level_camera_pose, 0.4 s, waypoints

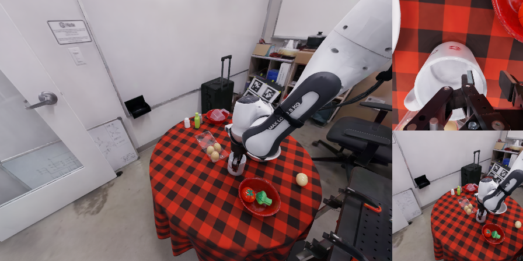R 161 562 420, 0 100 -3, -45 -3 -89, 38. Camera 642, -3 63 78, 100 5 0
R540641355500600497455497411038

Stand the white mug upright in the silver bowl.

R540641356500600499456500410038
